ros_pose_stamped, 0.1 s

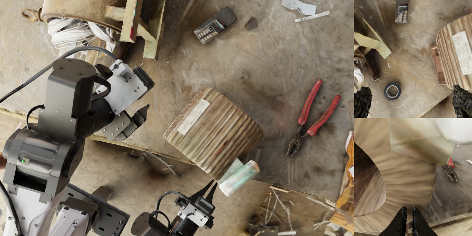R 216 -32 94, 96 -16 -22, -12 -98 16, 9. L 311 218 295, 55 -22 -80, -37 -93 0, 79. Camera 285 122 967, 4 0 -100, 47 -88 2
right_pose: {position: {x: 0.2163, y: -0.0322, z: 0.0937}, orientation: {x: 0.783, y: 0.003, z: 0.614, w: 0.103}}
right_gripper: {position: 0.0086}
left_pose: {position: {x: 0.3114, y: 0.2182, z: 0.2954}, orientation: {x: 0.932, y: -0.181, z: 0.309, w: 0.059}}
left_gripper: {position: 0.0786}

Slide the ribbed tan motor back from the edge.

right_pose: {position: {x: 0.2448, y: -0.0345, z: 0.1243}, orientation: {x: 0.767, y: -0.048, z: 0.637, w: 0.055}}
right_gripper: {position: 0.0082}
left_pose: {position: {x: 0.3112, y: 0.2181, z: 0.2952}, orientation: {x: 0.932, y: -0.181, z: 0.308, w: 0.059}}
left_gripper: {position: 0.0792}
